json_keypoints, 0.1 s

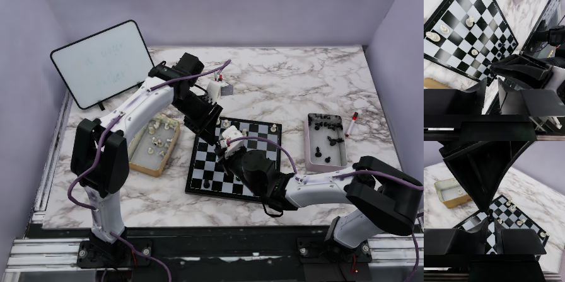R 266 10 118, 79 56 -23, 60 -79 15, 17. L 284 37 150, -14 -63 -76, -72 -47 52, 30. Camera -169 45 953, 48 -1 -88, -2 -100 1
{"right": {"points": [170.3, -58.1, 145.4, 254.5, 24.0, 115.3, 276.6, -4.9, 120.7]}, "left": {"points": [300.7, 112.5, 241.7, 266.4, 25.1, 162.8, 302.0, 48.6, 137.1]}}

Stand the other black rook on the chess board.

{"right": {"points": [170.6, -58.9, 144.2, 260.0, 16.2, 114.7, 271.9, 0.5, 117.7]}, "left": {"points": [303.1, 111.4, 242.5, 268.4, 23.9, 163.8, 304.7, 47.8, 137.6]}}
